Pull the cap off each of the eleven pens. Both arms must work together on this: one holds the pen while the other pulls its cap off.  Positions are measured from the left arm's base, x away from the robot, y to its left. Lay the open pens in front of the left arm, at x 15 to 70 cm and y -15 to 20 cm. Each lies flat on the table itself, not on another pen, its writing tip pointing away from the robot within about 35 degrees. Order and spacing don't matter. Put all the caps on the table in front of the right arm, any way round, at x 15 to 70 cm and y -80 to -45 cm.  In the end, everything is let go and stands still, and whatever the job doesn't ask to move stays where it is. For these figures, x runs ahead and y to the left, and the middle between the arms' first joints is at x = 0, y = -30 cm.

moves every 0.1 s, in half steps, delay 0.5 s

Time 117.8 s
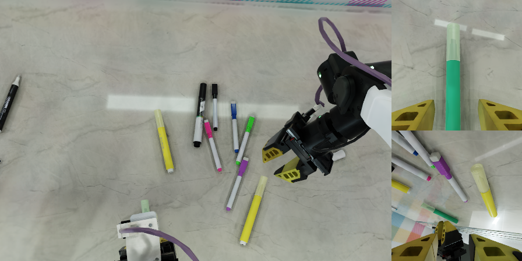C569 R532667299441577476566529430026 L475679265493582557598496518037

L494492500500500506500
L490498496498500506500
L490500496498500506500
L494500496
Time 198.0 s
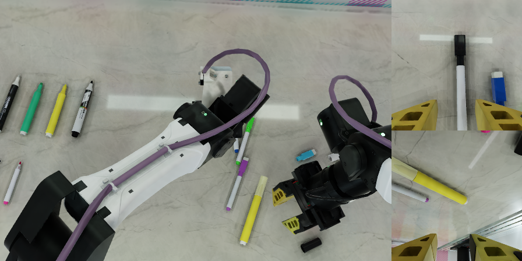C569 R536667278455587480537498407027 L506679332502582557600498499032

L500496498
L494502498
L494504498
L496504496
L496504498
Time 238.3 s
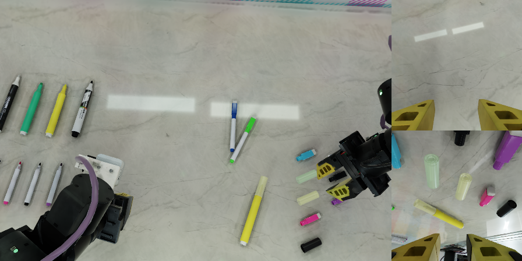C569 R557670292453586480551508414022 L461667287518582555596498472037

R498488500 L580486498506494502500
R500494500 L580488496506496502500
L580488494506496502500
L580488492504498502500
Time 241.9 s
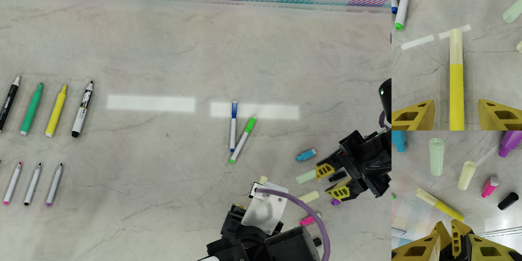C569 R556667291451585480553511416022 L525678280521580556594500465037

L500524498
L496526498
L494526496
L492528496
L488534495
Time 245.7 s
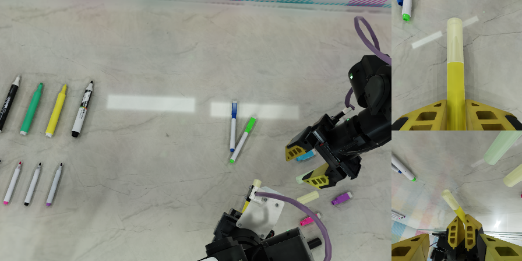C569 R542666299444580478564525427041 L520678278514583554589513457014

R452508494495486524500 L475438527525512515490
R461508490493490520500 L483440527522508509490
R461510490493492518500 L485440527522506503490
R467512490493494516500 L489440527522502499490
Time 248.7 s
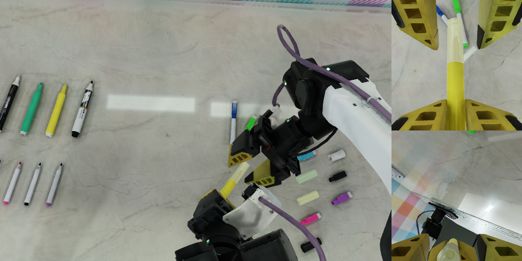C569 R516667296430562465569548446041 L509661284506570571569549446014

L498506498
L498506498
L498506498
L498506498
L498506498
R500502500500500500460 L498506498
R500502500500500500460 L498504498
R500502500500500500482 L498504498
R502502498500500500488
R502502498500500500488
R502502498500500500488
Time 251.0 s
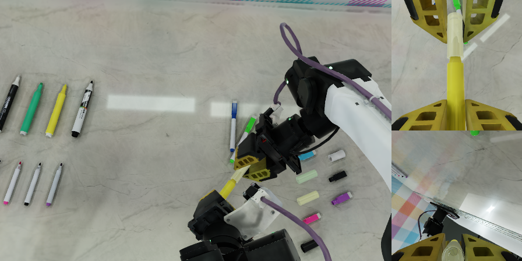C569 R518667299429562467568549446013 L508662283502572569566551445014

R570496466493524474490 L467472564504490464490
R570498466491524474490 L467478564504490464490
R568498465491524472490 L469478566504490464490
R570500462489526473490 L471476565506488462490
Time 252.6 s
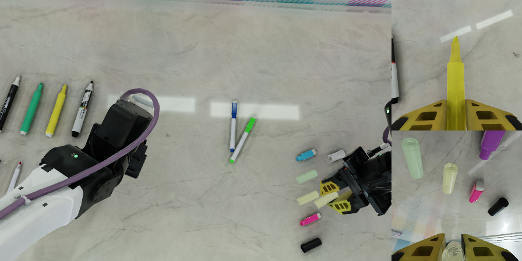C569 R558671285451585483551513415013 L461670316498584555593522469014

R529532483497508484490 L505498564517498475490
R521530487497506488490 L513498553517500479490
R517528487498504492490 L518496549519502481490
R515530485498504494490 L516502545517500483490
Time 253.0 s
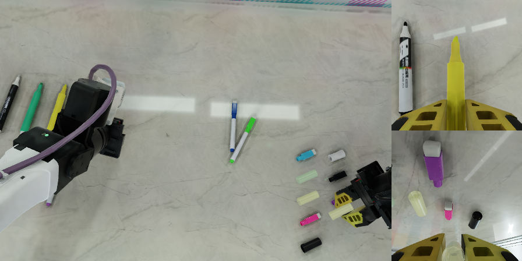C569 R567676280457589482542502409013 L452674323503585553597511478014

R513526483496504494490 L514498539517500487490
R513526481494502494490 L514496533515500489490
R511524483492502494490 L515494529515502489490
R511526479492502494490 L515498525515502489490
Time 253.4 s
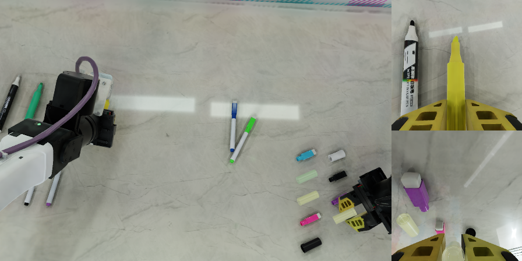C569 R570681279461591484539501408013 L448680328506585552598504482014

R511526477490502494490 L513502521514500491490
R511524477492502494490 L513502519512500491490
R511524479492502496490 L511506515512500491490
R509524478490502496490 L511508513510500492490
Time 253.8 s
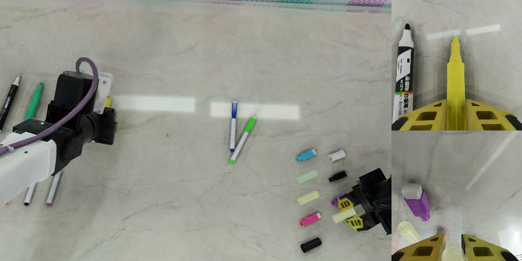C569 R570682280461591486539503408013 L448683331508584554598502482014

R509522478490502496490 L511502511510500492490
R509518476490502496490 L508500510510500494490
R509516478492502496490 L508500508508500494490
R509514476490502496490 L508500506508500494490
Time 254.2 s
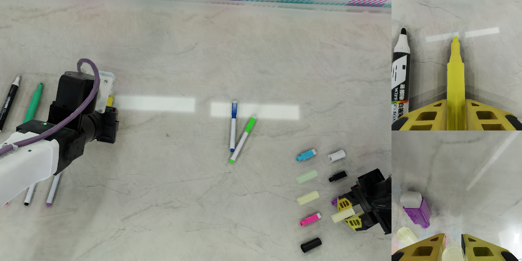C569 R570684280462591486539503408013 L449684332508583555598502482014

R509514476490502496490 L508500506506502494490
R509510480492502496490 L508500506506500494490
R505506486494502496490 L508500506506500494490
R504502492 L506500504504500496490
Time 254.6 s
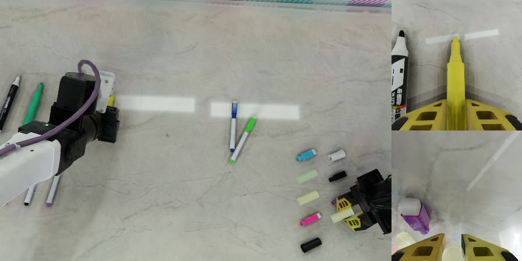C569 R570685280462591486539503408013 L449685333509582556598502482014

R502500496 L506498504
L504498502
hold
hold
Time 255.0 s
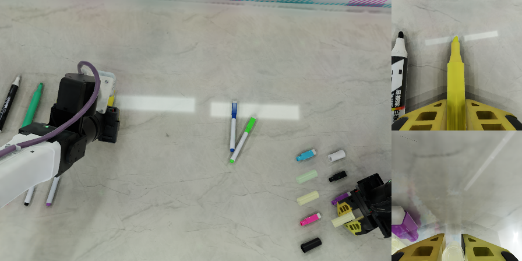C569 R571687278463591484538500408013 L449685333510581557598501482014

hold
R498500498500500500514 L500498500500500500514
R498498498500500500514 L500498502500500500509
R498498500500500500512 L500498502500500500507
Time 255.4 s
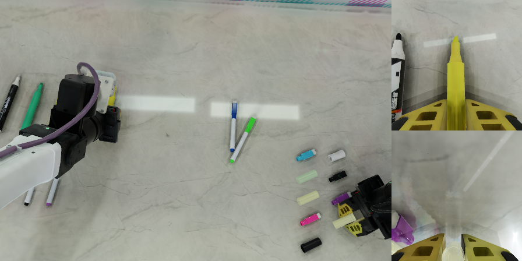C569 R572687277464592483538498407013 L450685334511580558598499482014

hold
hold
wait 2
R500484502 L500484502
R500470502 L502468500
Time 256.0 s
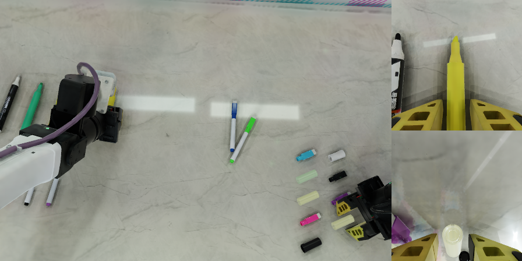C569 R572687277464592483538498407026 L450685334511581558598499482023

R496442504 L506440500
R492416508504498502500 L512412501
R481400521508492506500 L530392499
R467398522509488512500 L546380498506498500500
R443414521507482520500 L570396491
R425428520507478526500 L575420482
R417444522509476528500 L573442478500492504500
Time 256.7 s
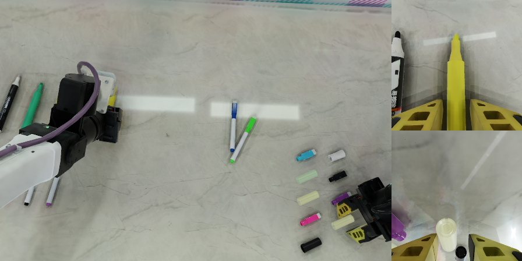C569 R572685276463591481537496407026 L450685333511582557598499483023

R419458526509478528500 L569454479500490504500
R435472523507484522500 L569464483502488504500
R449484521505488518500 L571476484500488506500
R467488514503492514500 L571490484498486508500
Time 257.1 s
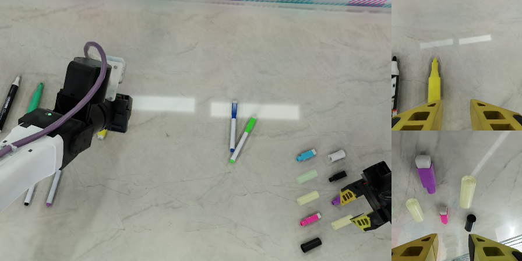C569 R568673280462591482541499409026 L459672334514580558598497481023

R477490513503494512500 L569500483496486508500
R485490511502496510500 L567500483498486510500
R487490511504496508500 L565498483498486510500
R487490511504496508500 L567496485500488510500
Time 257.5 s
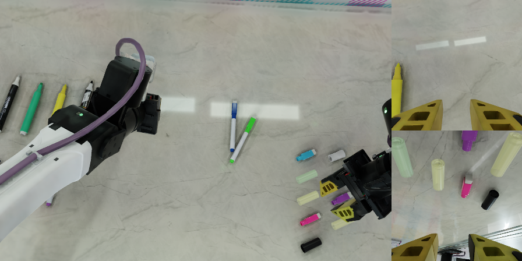C569 R557668283456588481549506413026 L473666332515579559598496481023

R487490511504496508500 L567498485500488508500
R488490509502496508500 L565504483500488510500
R492494504502496506500 L565508483498488510500
R496498500 L557518483498488510500
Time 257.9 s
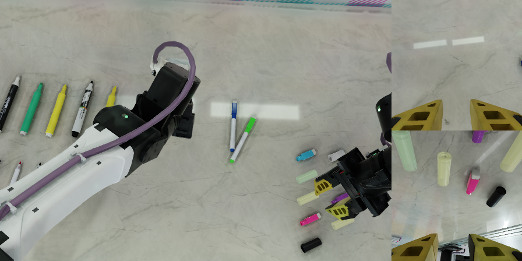C569 R555668284454587480550507414026 L488667329514580558598495483023

L545522484499488512500
L529522485501490512500
L515522489501490512500
L506518492503492512500
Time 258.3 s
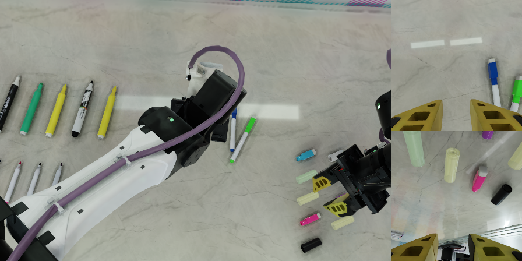C569 R554667285452586481550509414026 L503668328513580558599495485023

L502516496502492510500
L502512496502494510500
L502508498504496510500
L502504498504496508500
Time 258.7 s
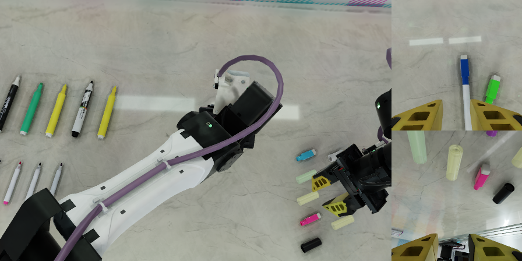C569 R554667285451585481551510415026 L513672326512581558599495487023

L502504498504496508500
L502506498504496508500
L502506500506496508500
L502500500506498508500
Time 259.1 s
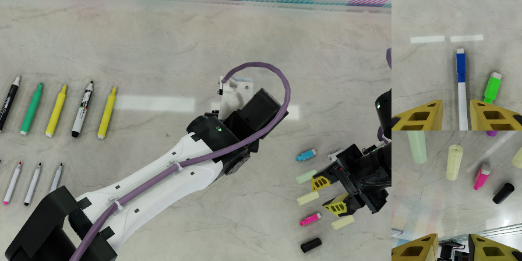C569 R554667285451585481551511415026 L515676325510582557599496489023

L502494502506498506500
L500490502508498506500
L500490502508498506500
L500490502508498506500
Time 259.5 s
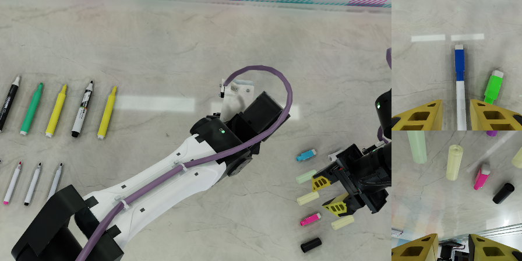C569 R554667285451585481551511415026 L515679325509582556599496490023

L500490502508498506500
L500492502506498504500
L500494504
L500496504
L500496504
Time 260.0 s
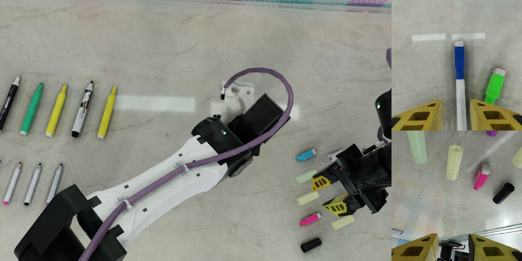C569 R554667285451585481551511415026 L515680324508582556599497490023

L502496504
L502496502
hold
hold
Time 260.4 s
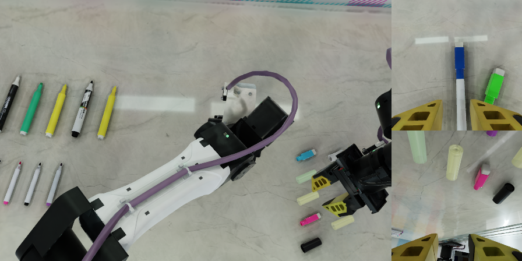C569 R554667285451585481551511415026 L515679324506581558600500490023

hold
L500516500
L500524500
L500526500
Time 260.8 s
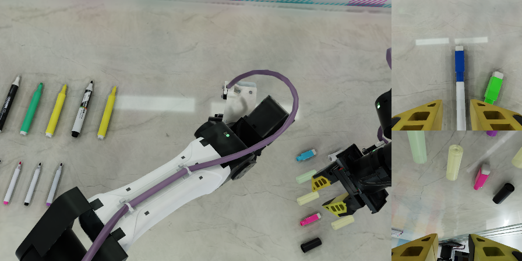C569 R554667285451585481551511415026 L515678325506580559600499491023

L500528498
L500528498
L498530496
L496534494
L494532492
L492532492
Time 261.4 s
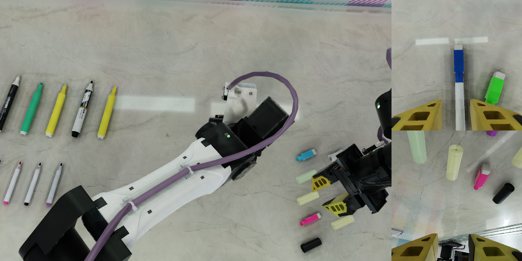C569 R554667285451585481551511415026 L516680325506580559600499491023

L492536490
L490534491496498504500
L489532489496498504500
L489526489496500504500
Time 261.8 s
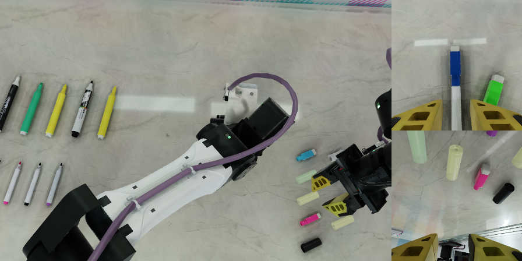C569 R554667285451585481551511415026 L517681326507580560600498491023

L490522491
L490520491
L489520489496500504500
L490518491
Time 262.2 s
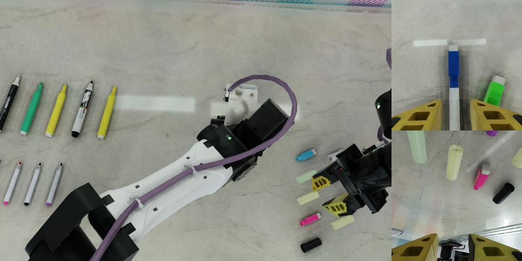C569 R554667285451585481551511415026 L517683326507580560600498491023

L491516488496500504500
L493514488494502504500
L493514488494502504500
L493514486492502504500
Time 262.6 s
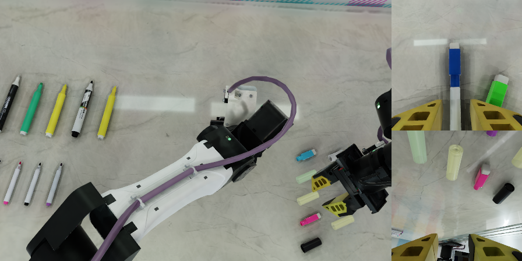C569 R554667285451585481551511415026 L517684326507579560600498492023

L493514486492502504500
L493514488494502504477
L493514488494502504477
L496510490494502504493
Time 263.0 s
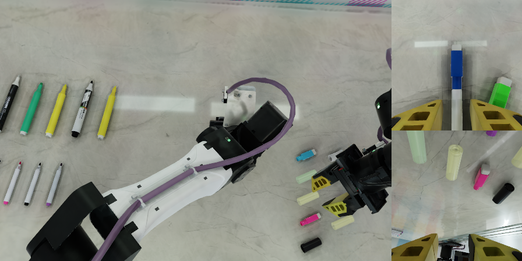C569 R554667285451585481551510415026 L517684326506579561600498492023

L496508490494502502493
L498506492494502502493
R488500509500498502511 L498492492
R479498517502494504510 L498478492
R460496532502490510505 L495450488496502504493
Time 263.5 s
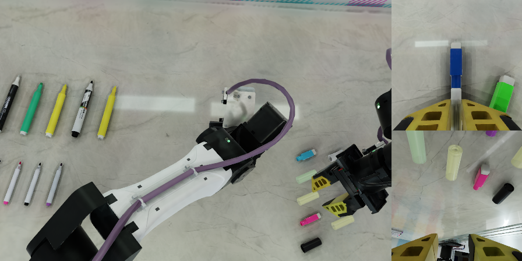C569 R554667285451585481551510415026 L516685326506579561600498492008

R448494547505488516500 L491422482496504504493
R437488557509486522500 L485402471503516512493
R433484555509484526500 L480384463509526518493
R431482555509480530500 L480378459519536521493
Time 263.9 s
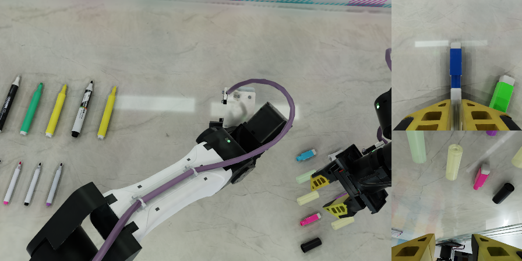C569 R553667285451585480552510415033 L516685326506579561600499492008

R431482555510480532500 L482372463527540521493
R430482551508478532500 L480380469533540520493
R428482548508478532500 L481388477537540520493
R426480546508476532500 L485394483539540518493
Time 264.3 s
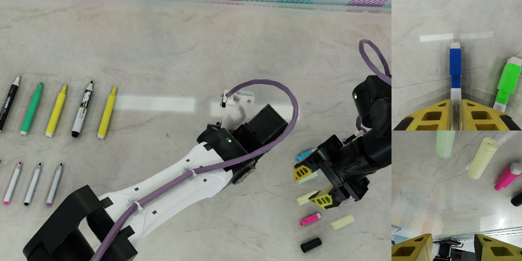C569 R546668290450583478557513419035 L513684321501583556599506488008

R426480542508476532500 L489396485541540516493
R426482536506478532500 L491396484543538512493
R425482532504478532500 L491398482543538510493
R423484524504480532500 L500402494540530504493
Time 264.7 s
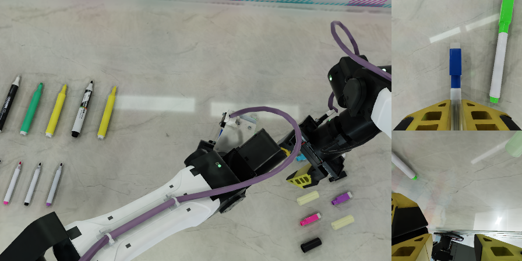C569 R536668299443579476563523426035 L507677308499584554592523467008

R423486516503480530500 L508406506538520496493
R442486507501486524500 L519410523535510488493
R450486498501490522500 L522416531531504484493
R458488496501492520500 L524418537529500481493
